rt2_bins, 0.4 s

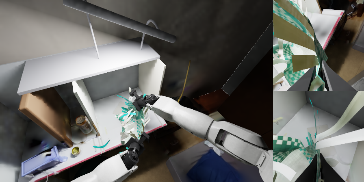R 688 73 224, 44 55 -71, 80 -60 3, 6. L 447 51 166, 71 -19 -68, -55 -75 -36, 14. Base. Camera 155 61 958, 67 -1 -74, -2 -100 0

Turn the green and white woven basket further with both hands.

0 106 96 119 129 133 92 255 105 132 124 128 133 89 255 128 128 128
